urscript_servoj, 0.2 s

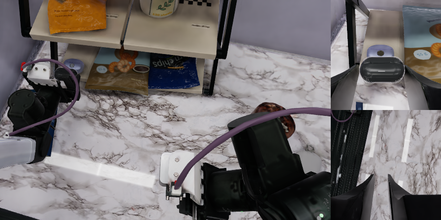R joints 37 91 99 -72 -45 -53, 207 -23 276, -19 77 -62, 98 20 -4, 21. L joints 9 107 37 64 2 -1, 470 377 95, 98 13 -12, 13 -99 2, 69. Camera 156 -5 777, 38 10 -92, 25 -97 0
servoj([0.6383, 1.5853, 1.7358, -1.2601, -0.7938, -0.9275]) # right
rq_move(204) # right
servoj([0.1591, 1.8715, 0.6494, 1.1100, 0.0330, -0.0250]) # left
rq_move(86) # left

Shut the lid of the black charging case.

rq_move(207) # right
servoj([0.1619, 1.9459, 0.7545, 1.1097, 0.0235, -0.0143]) # left
rq_move(185) # left
